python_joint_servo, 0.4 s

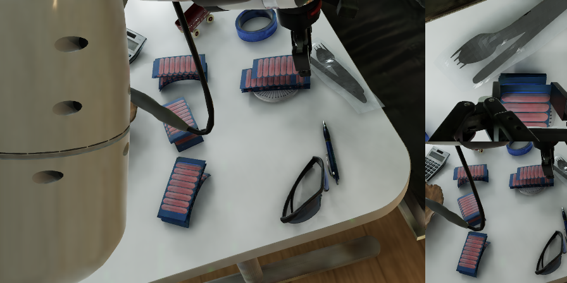R joints -20 38 11 -106 -9 144 -98, 631 -110 52, 0 -1 -100, -100 -6 0, 57. Camera -17 -219 717, 54 31 -78, 18 -95 -25
arm.servo_j([-0.351, 0.663, 0.193, -1.846, -0.150, 2.515, -1.718])
arm.gripper.move(0.057)

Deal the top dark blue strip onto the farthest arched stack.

arm.servo_j([-0.352, 0.654, 0.194, -1.856, -0.146, 2.514, -1.719])
arm.gripper.move(0.045)
